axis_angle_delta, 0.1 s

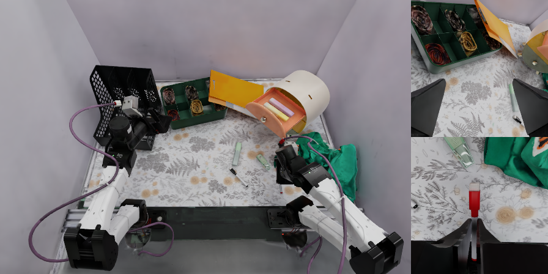R 146 -255 88, 50 0 -87, -1 -100 0, 8. L 320 211 258, 90 -39 -18, -26 -83 49, 90. Camera -185 24 955, 52 2 -86, 0 -100 -2

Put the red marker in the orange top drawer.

right position: 1.2 1.2 5.3; rotation: -0.02 -0.01 1.00 14.7; gripper: 0.0
left position: 0.0 0.0 0.0; rotation: 0.32 -0.86 -0.38 0.1; gripper: 9.0
